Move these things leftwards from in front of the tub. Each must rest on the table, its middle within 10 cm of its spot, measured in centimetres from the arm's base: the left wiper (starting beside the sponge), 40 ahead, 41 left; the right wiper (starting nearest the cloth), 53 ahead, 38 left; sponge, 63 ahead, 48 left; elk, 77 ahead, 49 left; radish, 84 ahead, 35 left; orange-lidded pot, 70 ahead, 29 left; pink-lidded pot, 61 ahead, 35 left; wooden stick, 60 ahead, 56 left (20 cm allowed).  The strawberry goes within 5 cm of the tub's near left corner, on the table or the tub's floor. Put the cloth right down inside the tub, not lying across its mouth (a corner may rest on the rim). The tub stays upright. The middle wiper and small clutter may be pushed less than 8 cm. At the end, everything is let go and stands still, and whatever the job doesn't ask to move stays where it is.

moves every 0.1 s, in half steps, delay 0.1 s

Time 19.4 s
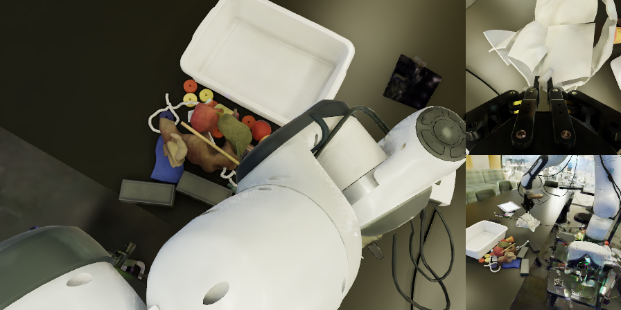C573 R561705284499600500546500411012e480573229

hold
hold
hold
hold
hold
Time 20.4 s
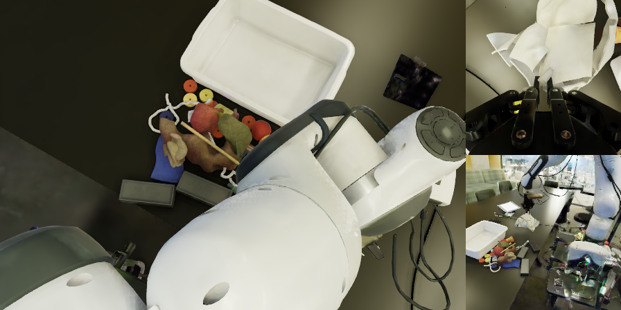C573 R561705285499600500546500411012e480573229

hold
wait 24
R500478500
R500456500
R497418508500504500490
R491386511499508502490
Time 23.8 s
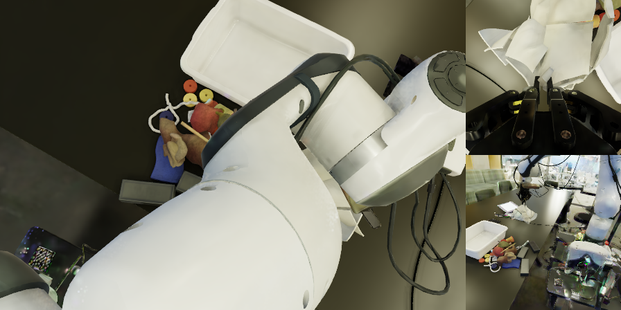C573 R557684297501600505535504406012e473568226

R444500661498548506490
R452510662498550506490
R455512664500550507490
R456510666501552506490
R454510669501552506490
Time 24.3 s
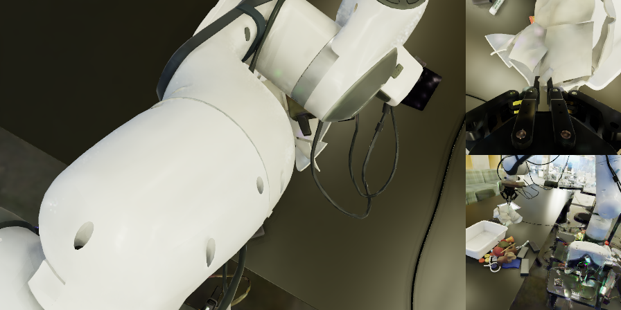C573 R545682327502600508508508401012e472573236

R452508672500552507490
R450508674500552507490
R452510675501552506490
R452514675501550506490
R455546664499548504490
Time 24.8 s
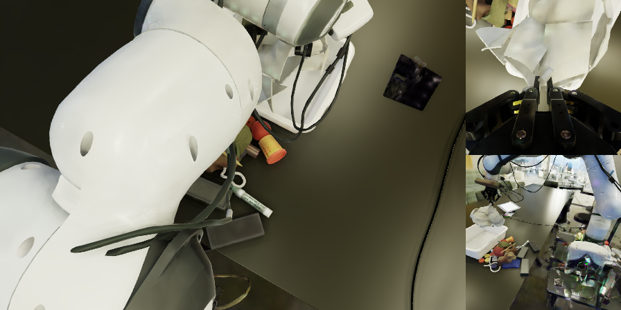C573 R535681356504599511478512403012e472584250

R459576652499546504490
R471622611498540503490
R481656574499536502490
R492670540497526500490
R499668524500516500490
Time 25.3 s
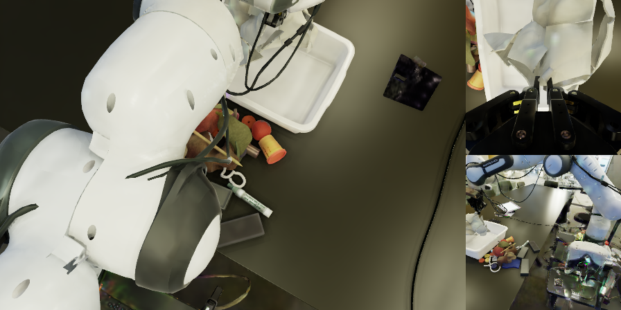C573 R527698376504599511455512411012e472603264

R501650516500510500490
R499634512501506498490
R497616513
R497604513
R496592512
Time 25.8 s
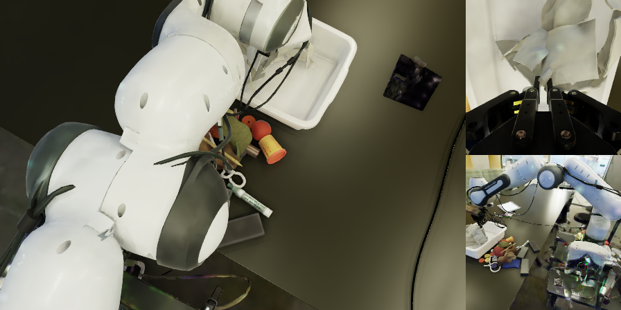C573 R528724376504599511452512413011e474616269

R496588509
R494582508
R494582505
R492578504
R489576501
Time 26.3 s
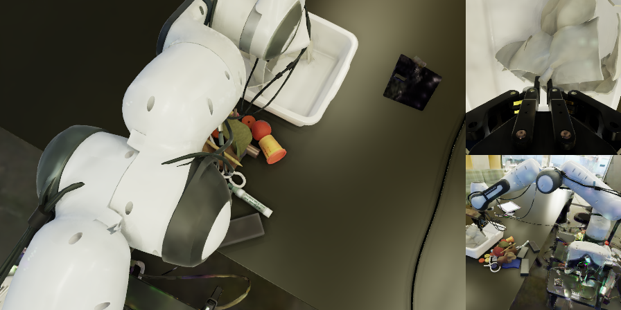C573 R529729377505599512452513413011e475621270

R487572500497504500524
R486570499496504502525
R486570499496504502525
R484566501497504500516
R483560502497502500507
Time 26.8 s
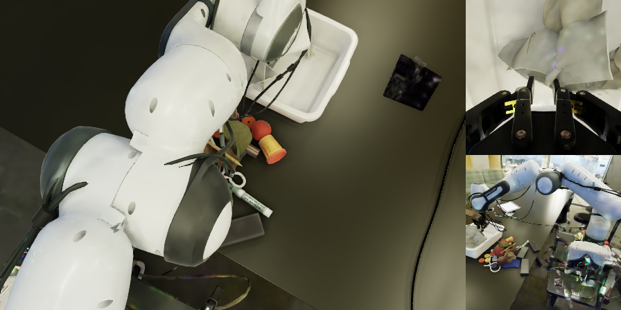C573 R529731377505599512451513414032e475622270

R485556503
R483556502
R483556502
R483556502
R483556502
R483534502
R483512499
R479480491
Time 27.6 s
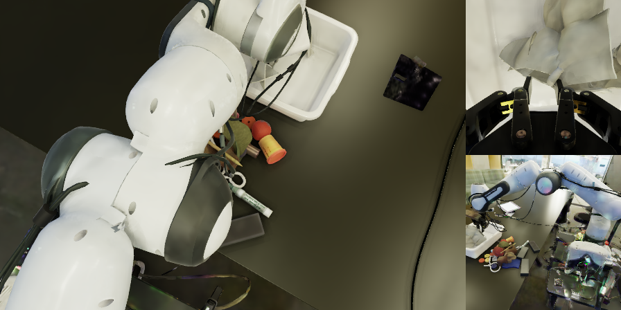C573 R529731377505599512451513414035e475622270

R473450482
R463456456
R453470434493502502500
R450490424493502502500
R453502424494502501500
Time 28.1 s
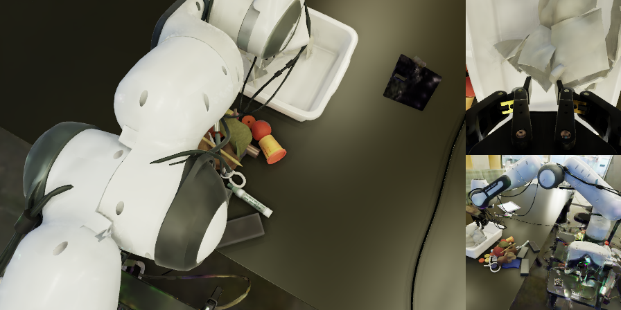C573 R527724374505599513451514414035e473613268

R463504439
R471500455
R480496470
R485496481
R487496485
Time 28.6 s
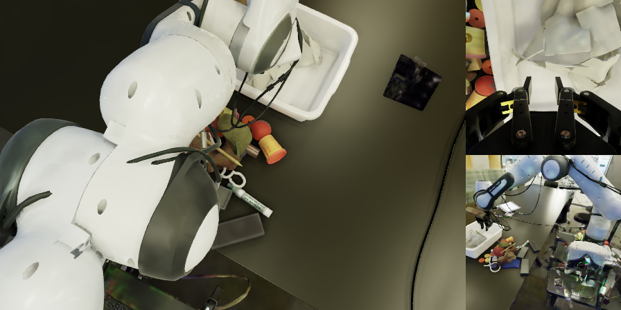C573 R523725368505599512451513414035e471606266

R489498489
R489498491
R492498497
R497498498
hold
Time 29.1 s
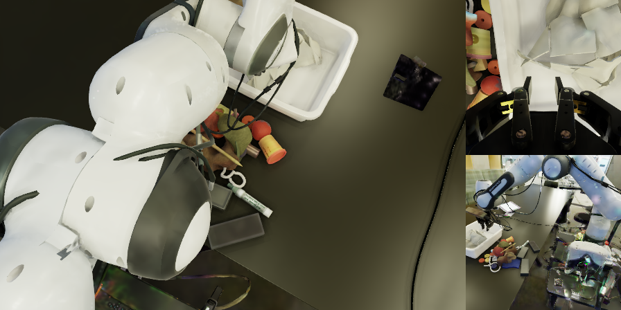C573 R522724367505599511450512414035e470604266

hold
hold
hold
hold
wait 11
R498520499500500503477
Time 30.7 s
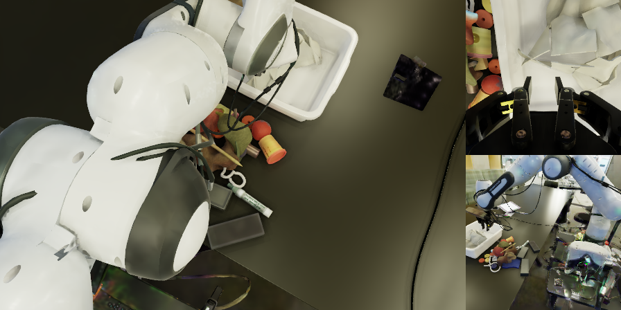C573 R522724366505599511450512414035e469604266

R498538496500500503477
R498556493500500500480
R499570492500500500489
R495572486
R493566482
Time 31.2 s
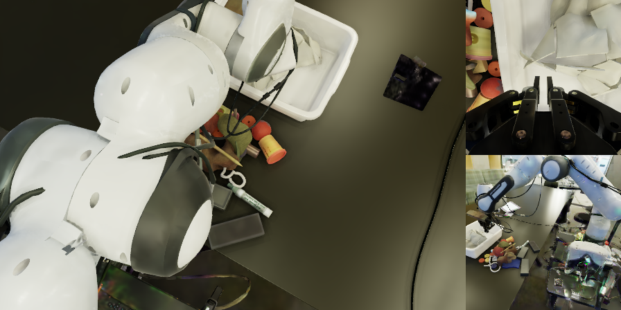C573 R521730365505599510450511414012e470607267

R488546473
R484528465
R480512460
R477500457
R477492457
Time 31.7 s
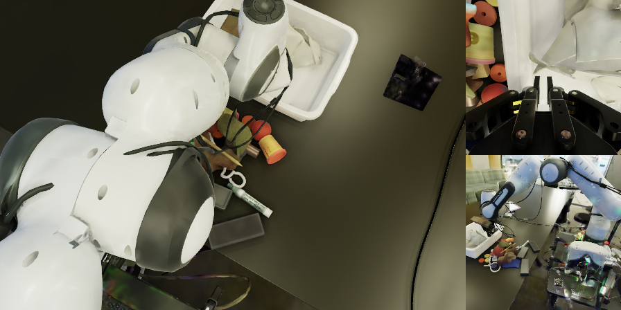C573 R520739361505599511450512414012e470609268

R476488456
R476488459
R478490460
R481492468
R484492475
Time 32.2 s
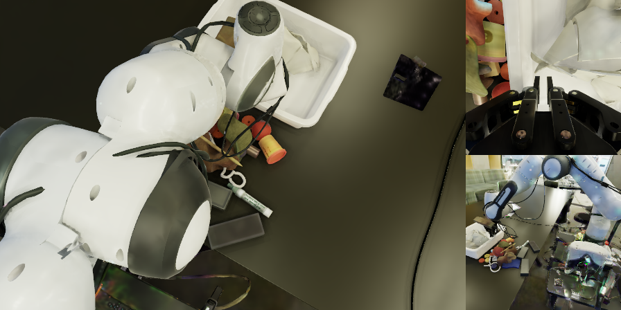C573 R518739356505599511450512414012e470605266

R487494480
R488494486
R490494487
R490494487
R491496488
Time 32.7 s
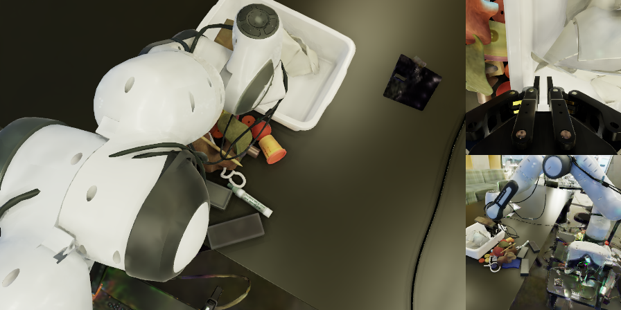C573 R517738354505599511450512414012e469603265

R493496492
R495498496
hold
hold
hold
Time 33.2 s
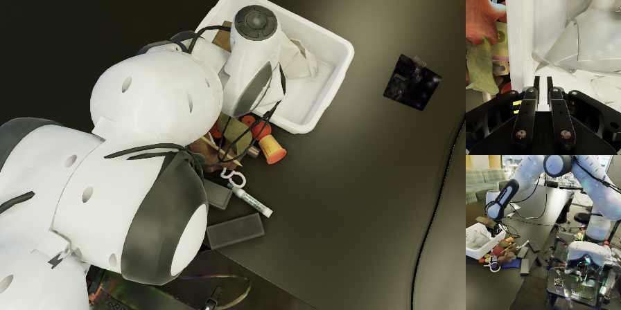C573 R516738353505599511450511414012e469601265

hold
R500482500
R498462499
R474442491
R452430481
R409442468495502506513
R376456458492506514513
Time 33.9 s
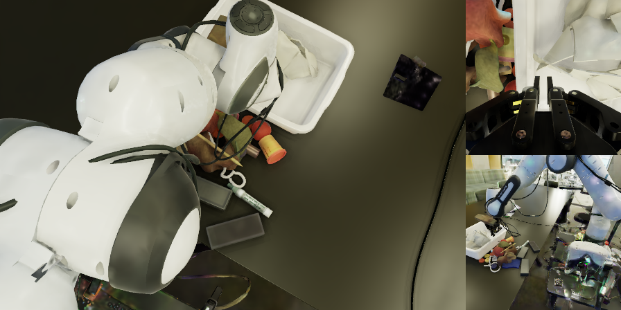C573 R513731353504599512451512414013e467596263

R354478451487510520511
R343494448482512527500
R354504451481512528500
R366510455481512528500
R388520462483512525500
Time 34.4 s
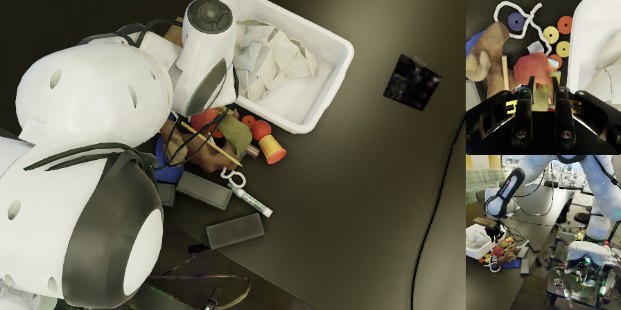C573 R485729346491599506448500415025e460588259

R404528467484510521500
R430538477488510516500
R454548485489508511500
R476552495492508507500
R493556502494506505500
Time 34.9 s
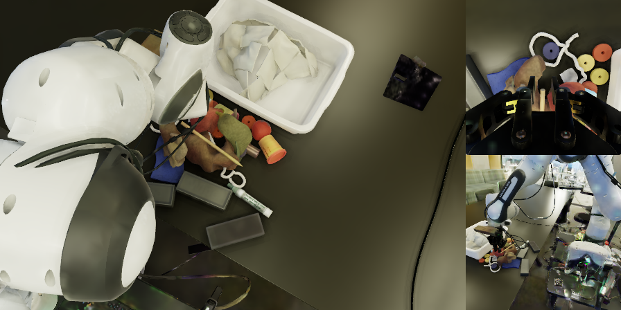C573 R468734340479598500446489416025e459588259

R503542510496506502500
R507528518
R509518524
R511512526
R511512526
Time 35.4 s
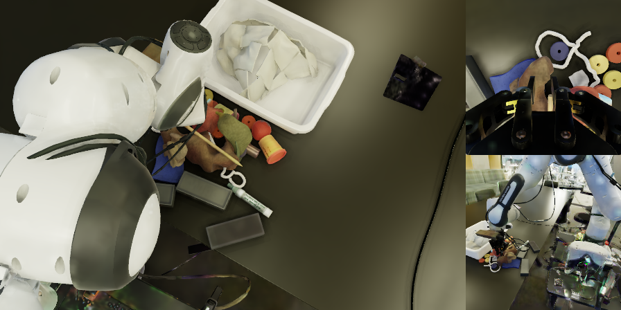C573 R467739337478598497446486417025e459590261

R509512524
R509512522
R507512513
R505508506
R503502502
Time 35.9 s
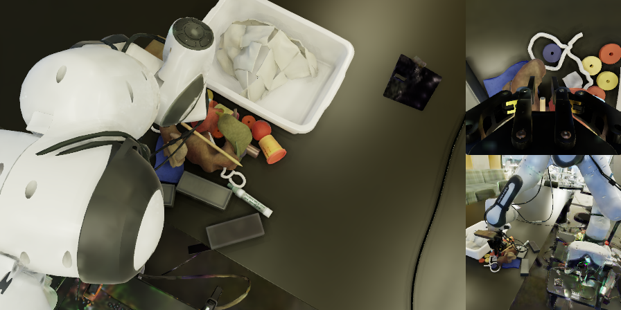C573 R468741341478598498444486418025e460592262

hold
R498496499
R498496496
R496496495
R499496494
R499496494
R499496494
R499496494
R499496494
R499496494
R499496494
R499496494
R499496494
R499496494
R499496494
R501496496
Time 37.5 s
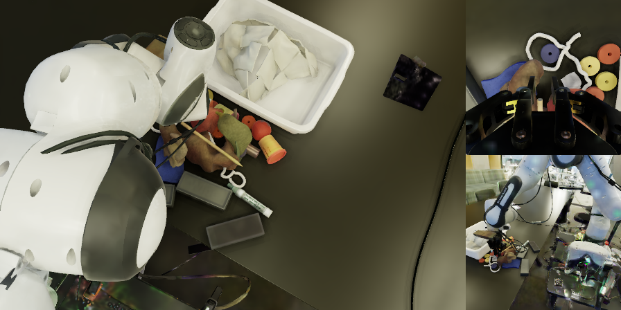C573 R468741341478598498444486418025e460593263

hold
hold
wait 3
R509506494
R520510487
R529512482
